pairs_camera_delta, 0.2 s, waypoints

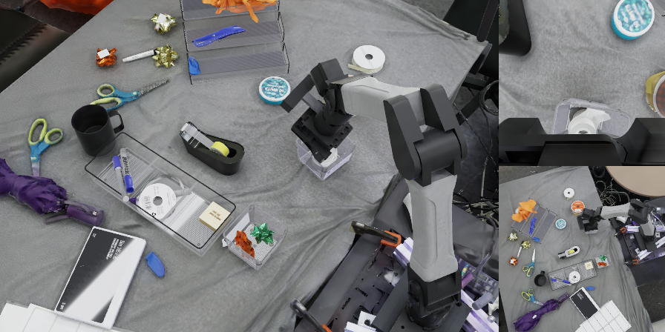R 173 -29 1319, -25 34 91, 62 -66 42, 47. Camera 1151, 0 -53 -85

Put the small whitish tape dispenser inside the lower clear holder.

position x=+2 y=+2 z=+3 rotation rx=-0.4 ry=+0.8 rz=+0.6 grip=-6
